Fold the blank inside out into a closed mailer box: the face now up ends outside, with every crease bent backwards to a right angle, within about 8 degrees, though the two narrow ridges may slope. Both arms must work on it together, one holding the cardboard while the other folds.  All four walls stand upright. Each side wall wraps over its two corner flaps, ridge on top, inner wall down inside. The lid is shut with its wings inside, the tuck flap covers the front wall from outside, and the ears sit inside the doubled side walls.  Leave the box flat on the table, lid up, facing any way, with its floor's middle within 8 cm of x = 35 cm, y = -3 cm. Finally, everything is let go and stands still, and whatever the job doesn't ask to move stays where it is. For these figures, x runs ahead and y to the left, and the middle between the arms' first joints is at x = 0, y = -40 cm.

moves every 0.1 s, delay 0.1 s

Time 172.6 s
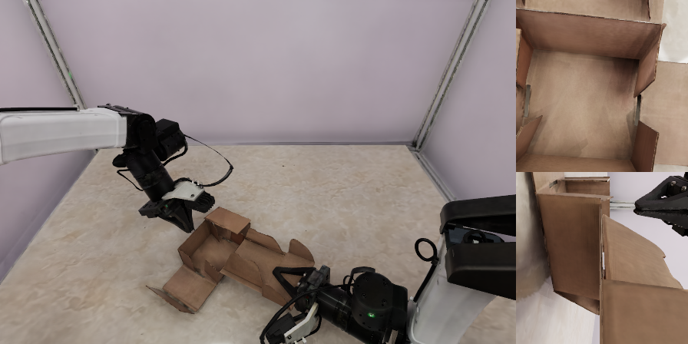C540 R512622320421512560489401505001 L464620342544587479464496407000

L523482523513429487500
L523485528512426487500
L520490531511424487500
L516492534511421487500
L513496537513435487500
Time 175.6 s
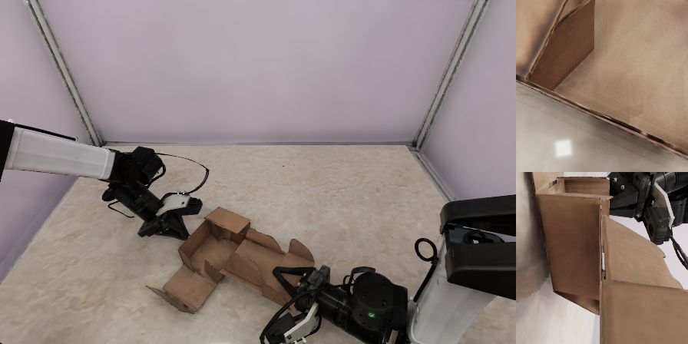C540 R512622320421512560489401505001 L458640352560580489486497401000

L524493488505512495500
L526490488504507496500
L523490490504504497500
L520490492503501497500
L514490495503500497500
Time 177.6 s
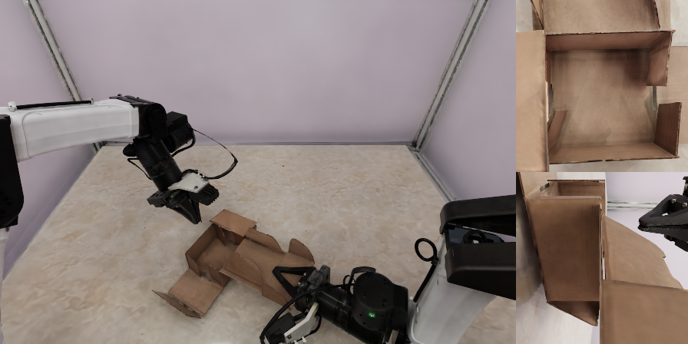C540 R512622320421511560490401505001 L468616347544586473447501415000

L496486502503499501500
L497488501
L498492500
L500497501
L500501501
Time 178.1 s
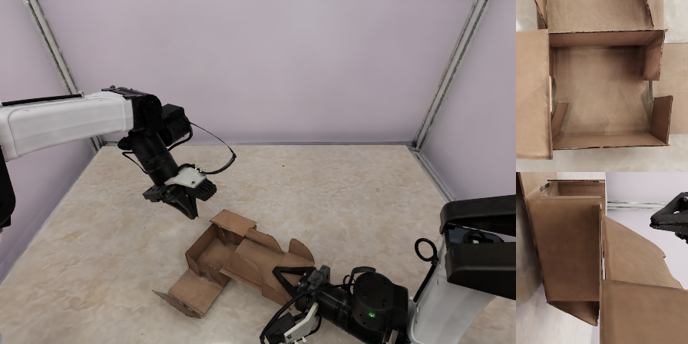C540 R512622320421511560490401505001 L467612347543587476448502415000

L500503501
L501503501
L501503500
L501503500
L501503501
L501503501
L501502501
L501502501
L511513495505500508519
L521524489510500516519
L525533487512500520525
L524535487513500521510
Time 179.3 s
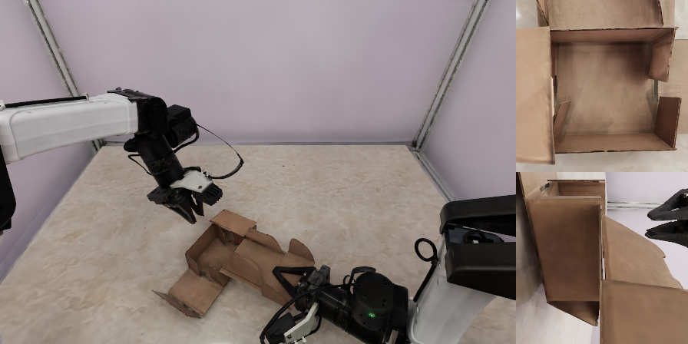C540 R512622320421511560490401505001 L470615345536591479447502415019

L513532500512498517506
L504533510510496514500
L503529519506500510500
L507525523503506507500
L512517523502507504500
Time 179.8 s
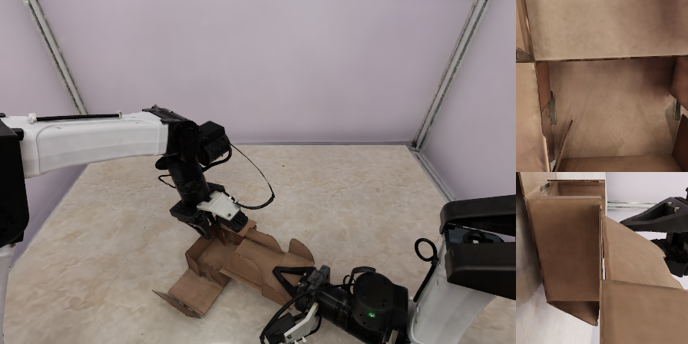C540 R512622320421511560490401505001 L476624345521597490446502416027

L512508520501506502500
L506504511500505503500
L502504507499504503500
L498507502498503504500
L496508499498503504500
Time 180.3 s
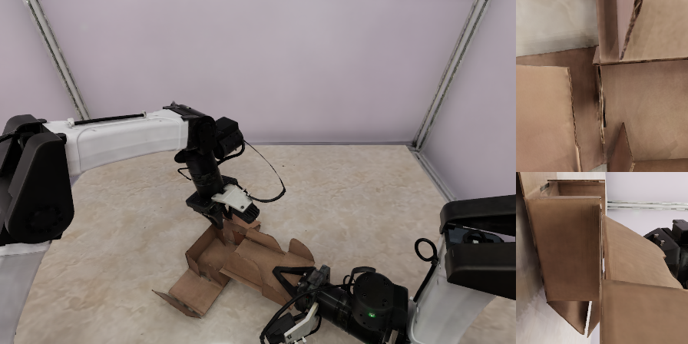C540 R512622320421511560490401505001 L482625353520598492444505417027

L495513497498503504500
L495516498499503503500
L496520498499503503500
L496524498499503502500
L496522499499503502500
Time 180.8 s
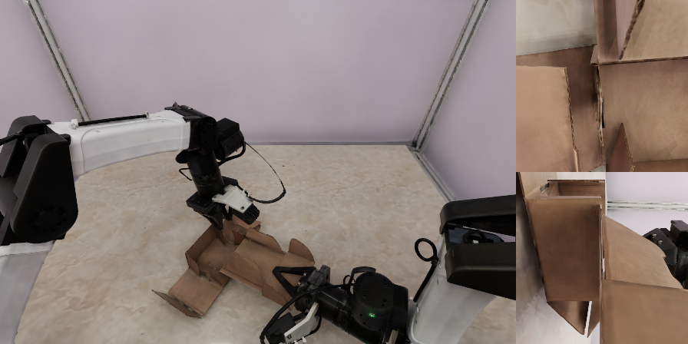C540 R512622320421511560490401505001 L481626353519598491443503418027

L497519499499502502500
L498514500500502502500
L498513499500502502500
L496513499499502502500
L496513498499502503500
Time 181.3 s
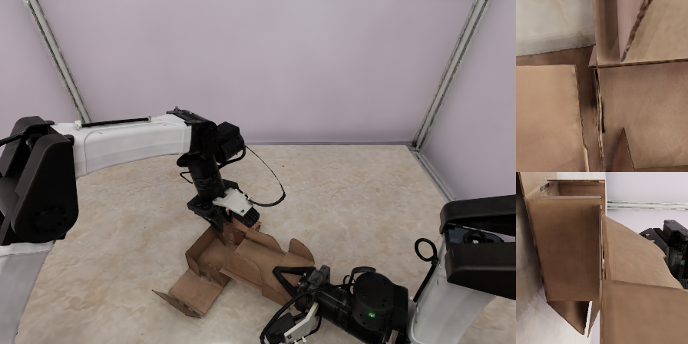C540 R512622320421511560490401505001 L482628353519598491443504418027

L496512498499502502500
L498509499
L498504500
hold
hold
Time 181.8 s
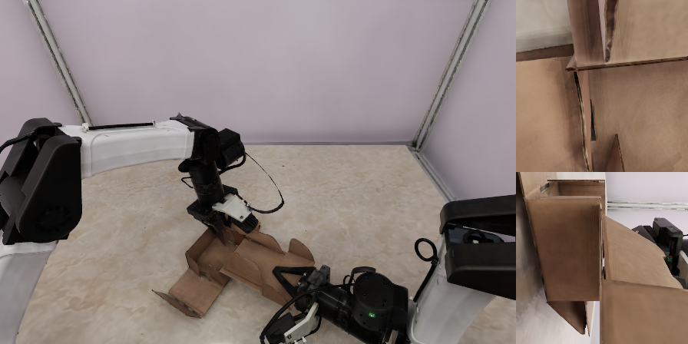C540 R512622320421511560490401505001 L480631352517598490442502419027

hold
hold
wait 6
L501498500500498500490
L501498500500496500490
L501498500500494500484
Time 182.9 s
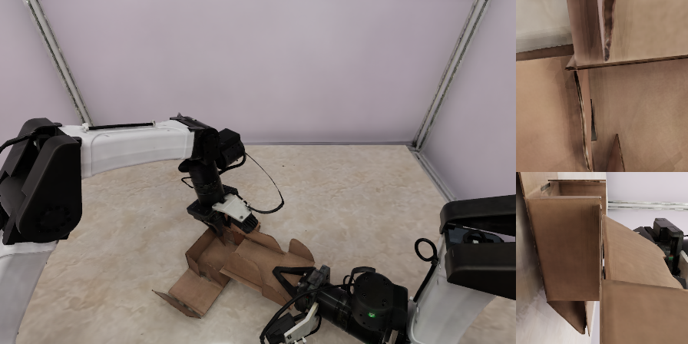C540 R512622320421512560489401505001 L481631352517598490441502419021

L500498500500492500490
L501498501500491500486
L501498502500491500493
L498497504499488497500
L495496506498486495500
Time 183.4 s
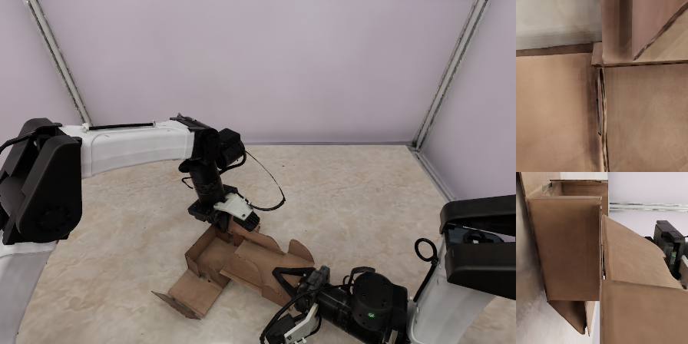C540 R512622320420512559489401505001 L481632353518598491447502415001

L494495508497484492500
L492494509496483490500
L491495511496482490500
L490494512496482490500
L492495510498486493500
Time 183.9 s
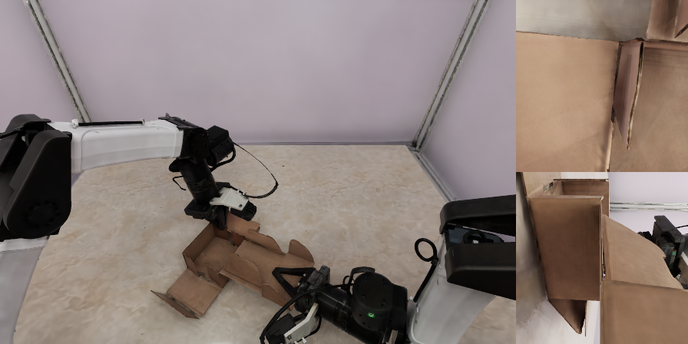C540 R512622320420512559489401506001 L480631355529595489461502408000

L494496508500490496500
L496496506501494499500
L496496504501496500500
L496496503501497500500
L496496503502497500500
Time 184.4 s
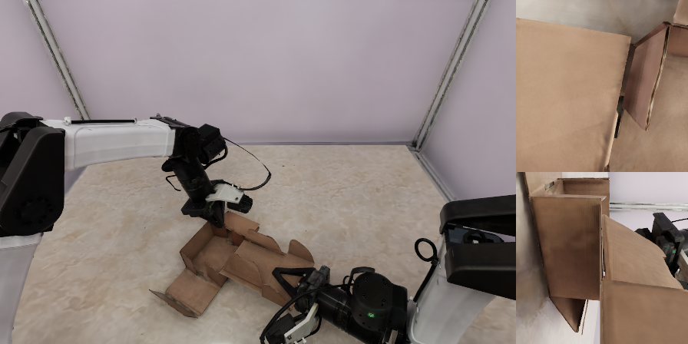C540 R512622320420512559489401506001 L479631356533594489468500405000

L496497503501497500500
L497497503
L498498500502505503500
L501499496504513506500
L503500494505519508500
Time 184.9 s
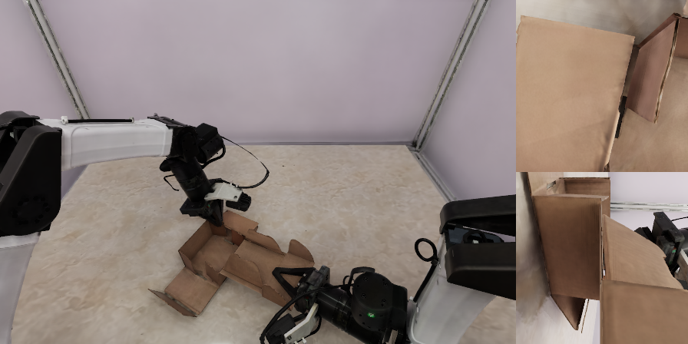C540 R512622320420512559489401505001 L478631357533594491470501405000

L504500491505524510500
L507504490502520508514
L507509489500515506513
L506510489498510503511
L505509490497508502500
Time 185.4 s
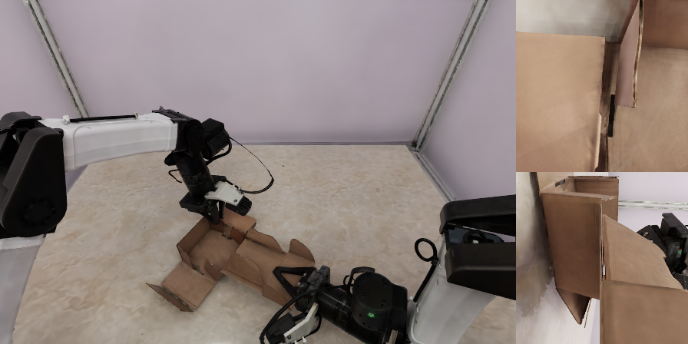C540 R512622320421512560488401504001 L477628358525597494456505410012

L506508489496507502500
L507508489496506501500
L507507491497505501513
L506504493498504500513
L504501496499502499508
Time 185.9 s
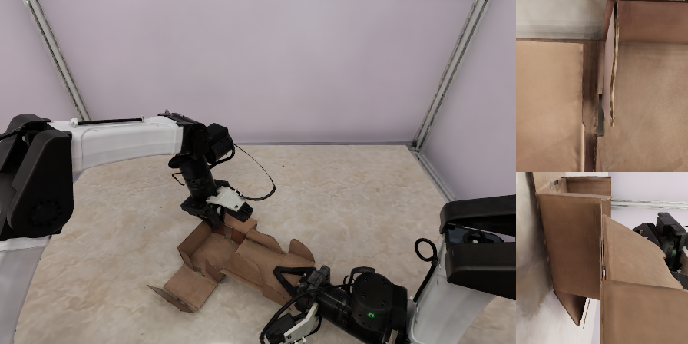C540 R512622320421512560488401505001 L478631355522597490452502413021

L502498500
L501498501
L501498501
L501499501
L501499500
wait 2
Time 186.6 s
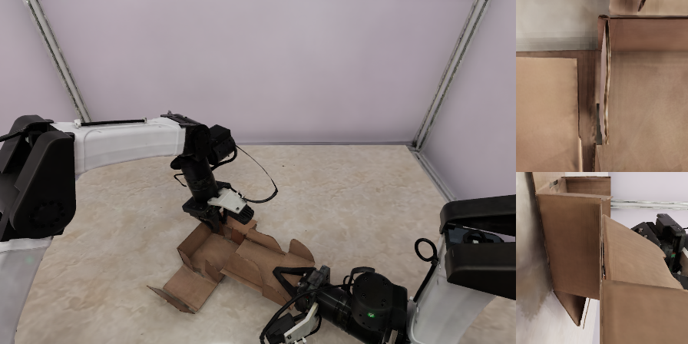C540 R512622320421512560489401505001 L478631355522597489450502413025

hold
hold
L499484501498501496500
L498469501495502492500
L490457496493503488489
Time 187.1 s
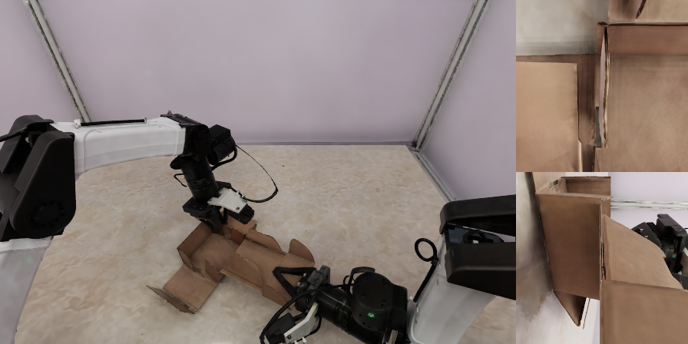C540 R512622320421512560489401505001 L479630355524596488450502414025

L481453490492503486489
L465458476490503486478
L457455466490503485485
R499495500498500496500 L468463469493503488494
R499491501495500492500 L483473480496503491500
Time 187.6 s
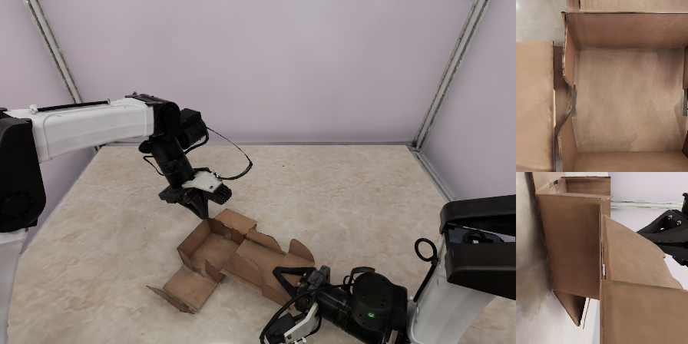C540 R512622320421512560489401505001 L469617351538590479450501413000

R497486501492500487500 L497487488498503495500
R496482503490500484500 L501496489498503497500
R496489502488500481500 L500498490498502499500
R499503501486500477500 L499498490
R504518499488500478500 L499496493
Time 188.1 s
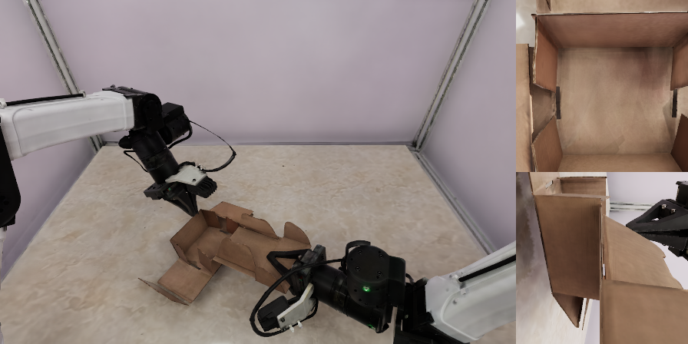C540 R509610321422520559482402510001 L467613349543587477449502414000

R508524498490501482500 L500495495
R510522497493501488500 L500494497
R508513498496501492500 L501495498
R505506500498501495500 L501497498
R504502500498501497500
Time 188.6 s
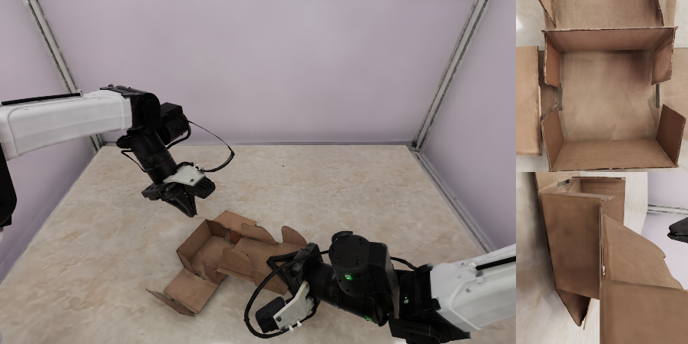C540 R509615321426536556468407518001 L466612348543587476448502414000

R503500500
R502497501
R500496501
R499496502
R499497501
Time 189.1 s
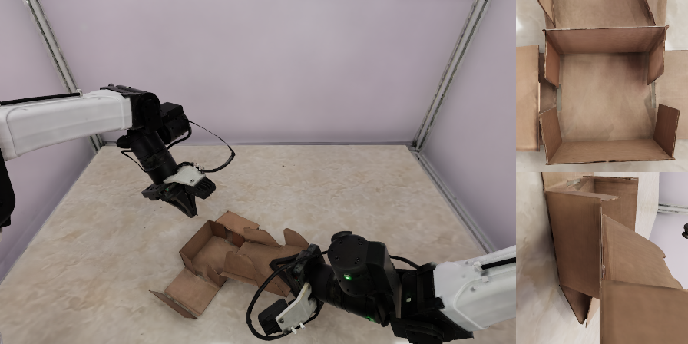C540 R510616320427540556465408520001 L467612347543587476448502415000

R499497501
R499497501
R499497501
R499497501
R499497500
R499497500
R499497500
R499498500 L506505499500478501500
R499498500 L513509497500457501500
R499498500 L520510497501438501500
L529502510506428501500
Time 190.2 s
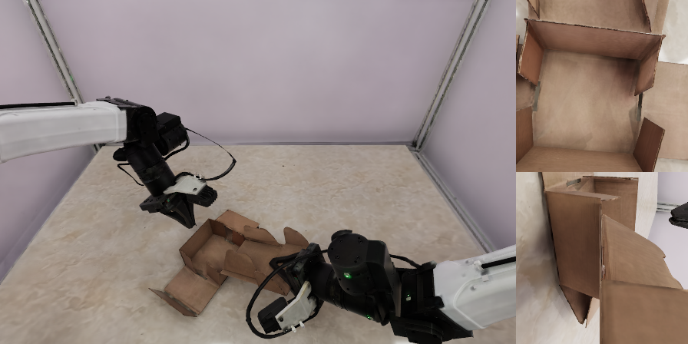C540 R510615321427539556465408519001 L466616341544588479465495406000

L533501522509422501500
L531505528508416501500
L527511528507416501500
L523513528507416501500
L518517534507430501500
